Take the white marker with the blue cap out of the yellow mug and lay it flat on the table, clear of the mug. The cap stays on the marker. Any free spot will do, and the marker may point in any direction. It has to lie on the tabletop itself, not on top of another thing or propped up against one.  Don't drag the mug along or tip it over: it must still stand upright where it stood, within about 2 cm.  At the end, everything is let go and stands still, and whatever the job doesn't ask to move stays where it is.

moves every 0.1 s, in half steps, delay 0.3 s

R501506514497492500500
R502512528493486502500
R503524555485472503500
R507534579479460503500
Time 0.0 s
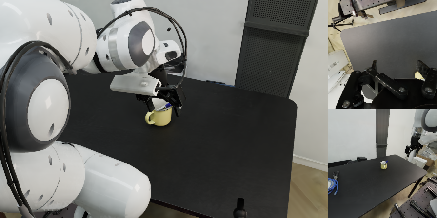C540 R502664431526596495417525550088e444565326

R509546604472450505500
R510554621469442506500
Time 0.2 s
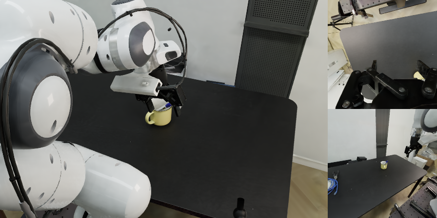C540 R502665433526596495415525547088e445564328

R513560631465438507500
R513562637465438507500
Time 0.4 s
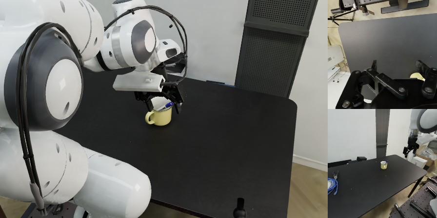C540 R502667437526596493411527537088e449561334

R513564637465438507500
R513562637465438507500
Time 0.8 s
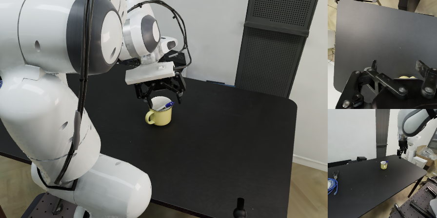C540 R503674453526596487404527504088e459558357

R514556629464438506500
R514554629464438506500
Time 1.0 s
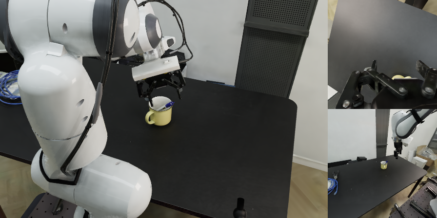C540 R503679463527595484404525487088e464559369

R516554631462438505500
R516556631462438505500
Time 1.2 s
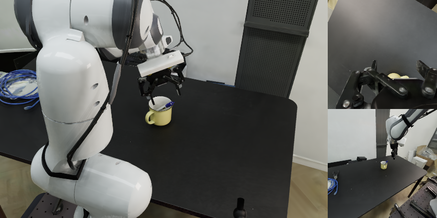C540 R504683472528594481407522470088e468562380

R515552622466444503500
R514548611471448504500
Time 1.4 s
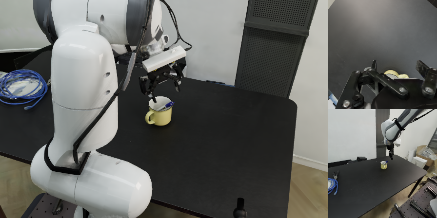C540 R505687480530593478413517454088e472566390

R512538591476458503500
R514528574479466503500
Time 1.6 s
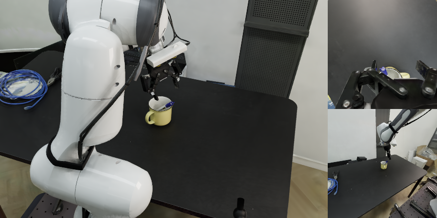C540 R505691489533591476421512439088e475572399

R510516553484476500500
R509506539487484500500
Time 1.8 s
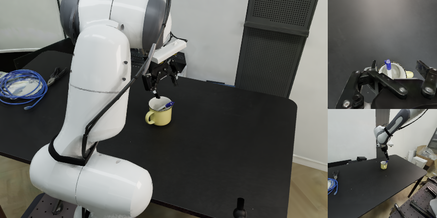C540 R506695497535590474430507429088e476578407

R506500524491490498500
R505496512494494498500
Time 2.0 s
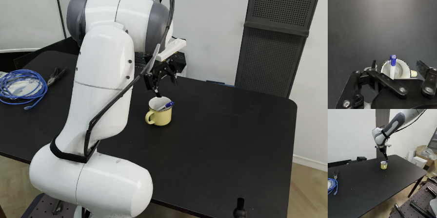C540 R506698501536589473436503423088e477583412

R506494505497496497500
R504494501
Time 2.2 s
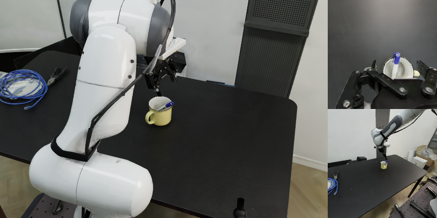C540 R507699504536589473439501421088e478585414

R506494500
R504494498
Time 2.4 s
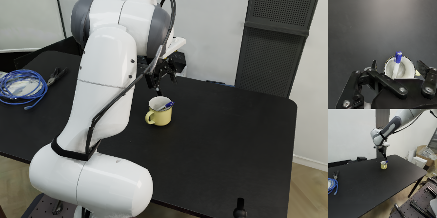C540 R507699505537589472439500420088e478586415

R503496500
hold
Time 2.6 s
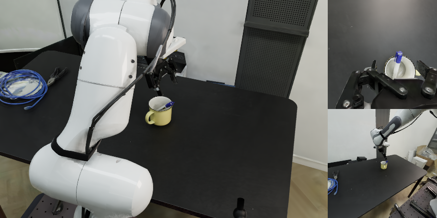C540 R507699505537589473440500420088e478586415

hold
hold
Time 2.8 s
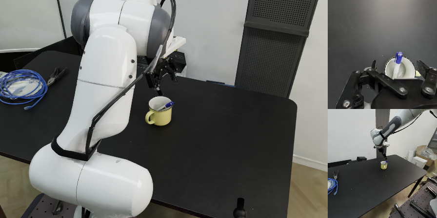C540 R507698505537588472440500420088e478586415

hold
hold
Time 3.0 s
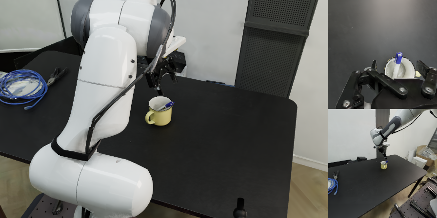C540 R507698505538588472440500420088e478586415

hold
hold
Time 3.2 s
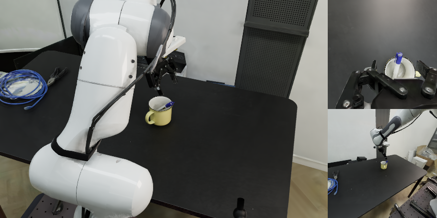C540 R507698505538588472440500420088e478586416

hold
R491512482500504500491
R482524469497508500491
R481524466500508500494
R487532466500508500487
R496534471502508501487
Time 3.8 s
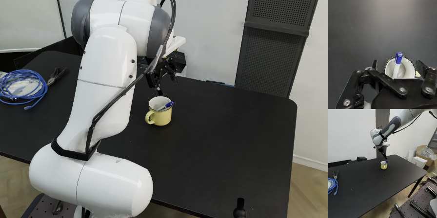C540 R507699505538588472440500420082e478587416

R502536476503508500487
R505536481504508501494
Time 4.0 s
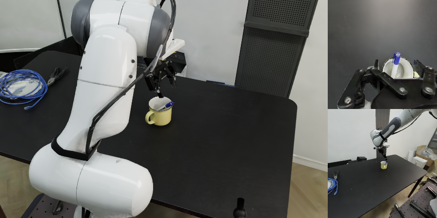C540 R506700503538588470440499420079e477587416

R507532485506506500500
R509528486507506501478
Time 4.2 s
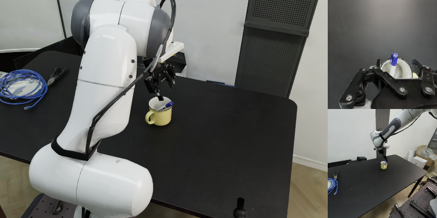C540 R506702501538587468439498421069e477587416

R507524488507504501478
R510522488506504500482
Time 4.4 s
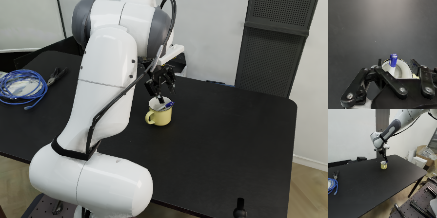C540 R506705500537587468438497422066e478588416

R510522488506504500492
R508520491506504500500
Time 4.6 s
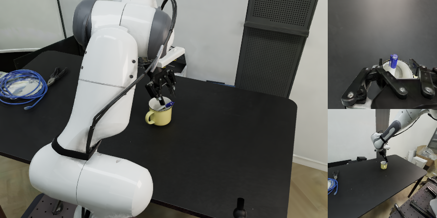C540 R506706500537587468438497422057e478588417

R506516492506504500500
R505512494506502500500
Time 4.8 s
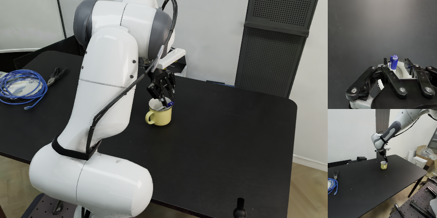C540 R507707499537587467437497422044e478588417

R504508495506502500500
R503506497507502501500
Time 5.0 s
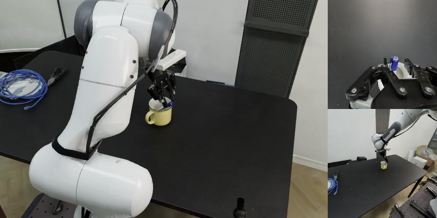C540 R507708499537587467437497422044e479588417

R501506496507502501500
R504504493506502500500
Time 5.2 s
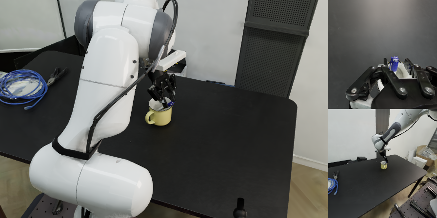C540 R507709498537587467437497422044e479589417

R502500491
R501494493
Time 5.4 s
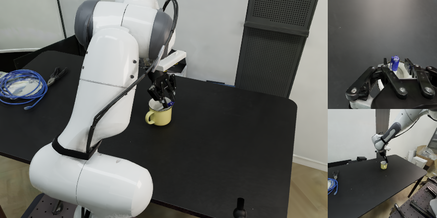C540 R507709499536588468437498422044e479589417

R500490494
R500490497
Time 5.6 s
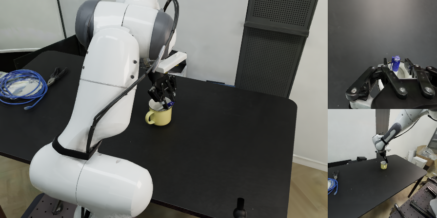C540 R508711499536588469437498423044e479589417

R498494499
hold
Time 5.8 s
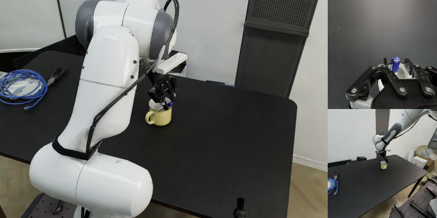C540 R508711498536588469437499423044e479588416

hold
hold
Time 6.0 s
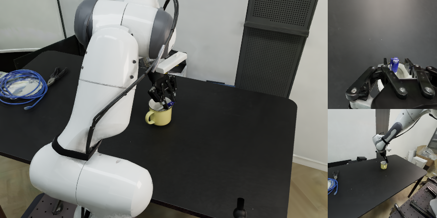C540 R508710498536588470437499423044e479587416

hold
hold
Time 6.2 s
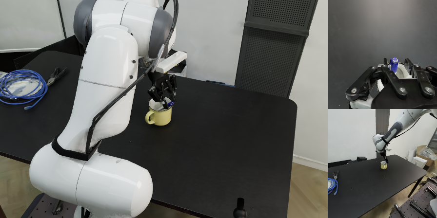C540 R508709498536588470437500423044e479587415

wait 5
R500502503500502500460
R500502503500502500460
R500502503500500500460
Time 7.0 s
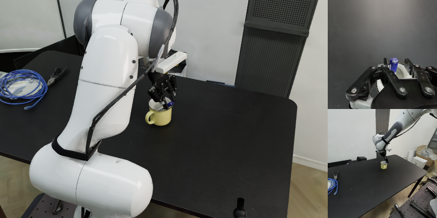C540 R508709498536588470437499423044e479587415

R500502503500500500470
R500502503500500500481
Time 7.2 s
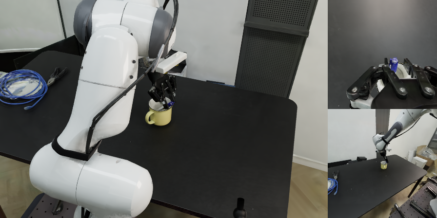C540 R508709498536588470436500423035e479587415

R500502503500500500482
R500502503500500500482
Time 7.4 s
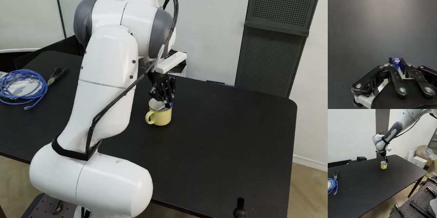C540 R508709497536588470436500423018e479587415

R500502503500500500482
hold
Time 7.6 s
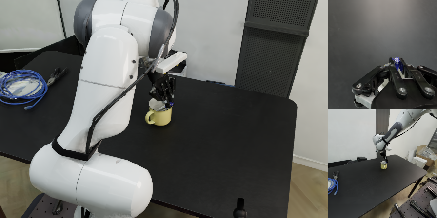C540 R508709498536588470436500423017e479587416

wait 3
R504492498
R509482492
R517454486
R525428479
R526386475
R521350468
R511352468
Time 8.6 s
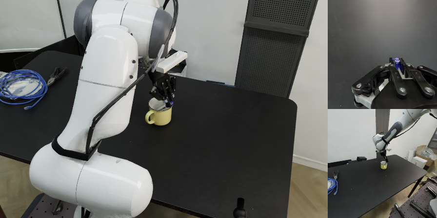C540 R509708498537588470436501423017e479587415

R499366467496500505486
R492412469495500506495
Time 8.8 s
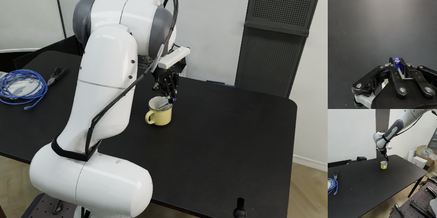C540 R512702499538588471436502423016e479584413

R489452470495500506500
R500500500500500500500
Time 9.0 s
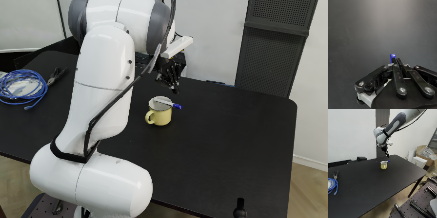C540 R513692498538588471436503423002e478580410

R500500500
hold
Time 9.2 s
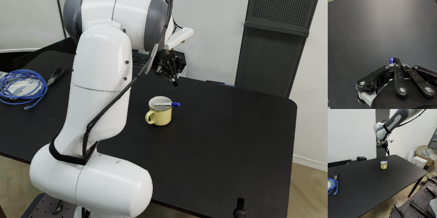C540 R513685498538588471436503423000e477578407

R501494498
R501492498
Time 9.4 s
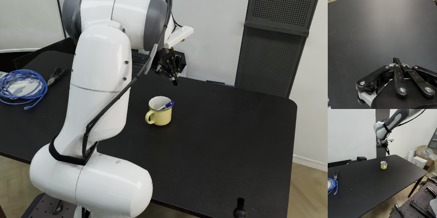C540 R513685498538588471436503423000e477578407

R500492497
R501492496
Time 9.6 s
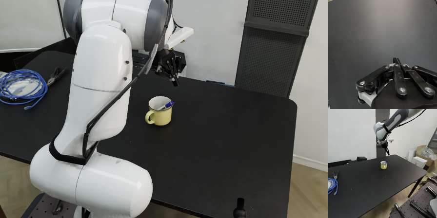C540 R513685498538588471436503424000e477578407

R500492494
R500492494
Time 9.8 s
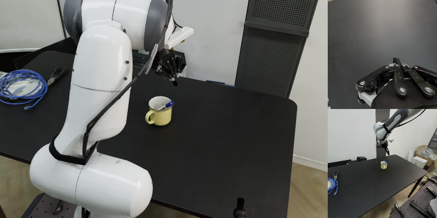C540 R513685498538588471436503424000e477578407

R490500499500500500540
R482508503500498500540
R468524510497498500540
R456540515496496502540
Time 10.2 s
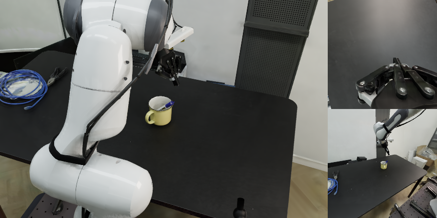C540 R513685499538588471436503423002e477578407

R449550520494496500540
R447552526494496500540
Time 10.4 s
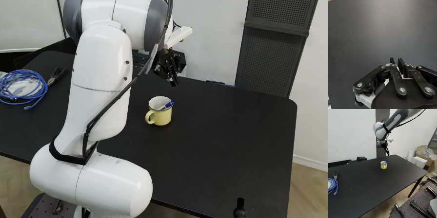C540 R512685499538588472436503423018e477578408

R455546525496496499540
R465536523496498499536
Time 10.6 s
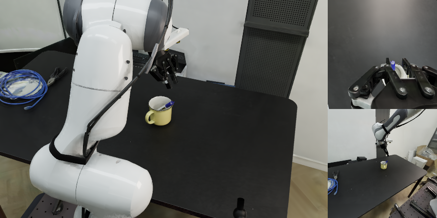C540 R508688500538588472437502422038e476579409

R479524516497498500526
R488514511497500500517
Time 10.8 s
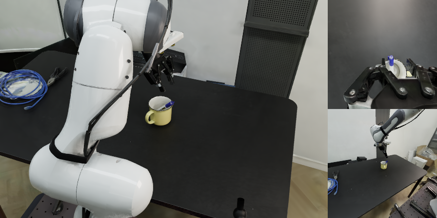C540 R504692501539588471438501421057e476582411

R496506505497500500507
hold
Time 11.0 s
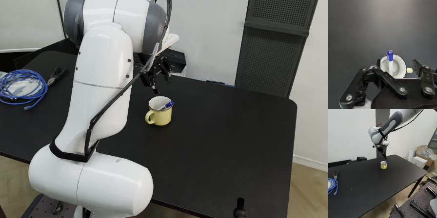C540 R501695503539588471439501421076e475583413

hold
hold
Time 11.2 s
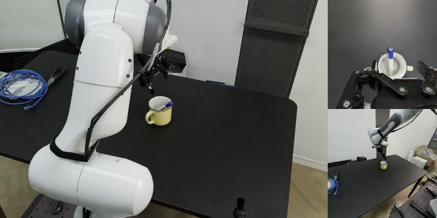C540 R500696504539588471439501421088e475584414

hold
R513522488496492499468
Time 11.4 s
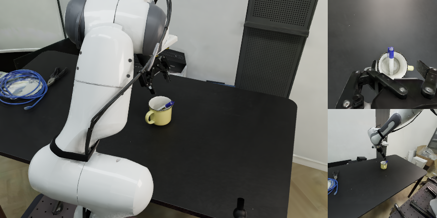C540 R500696504539588472439501421088e475585415

R524538481496486499468
R531548476497480500471
R531550476499480502482
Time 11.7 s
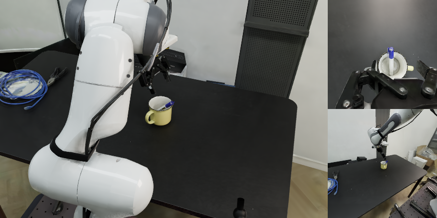C540 R500696504539588471439501421086e475585415

R529544475500482503492
R524532478500484503500
